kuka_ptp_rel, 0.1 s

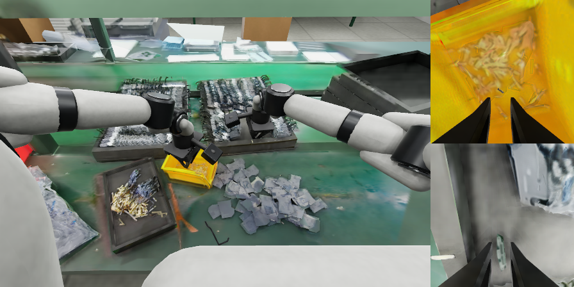R joints -44 22 -52 -84 -36 37 -77, 585 -76 31, 10 2 -99, 99 12 10, 17. L joints -66 46 -82 -99 -11 16 -61, 466 143 37, 0 0 -100, -86 50 0, 19. Torso joints 559. Base. Camera 64 62 535, 70 0 -72, 0 -100 0

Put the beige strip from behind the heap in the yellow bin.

R: GRIP(17.9)
L: GRIP(20.5)
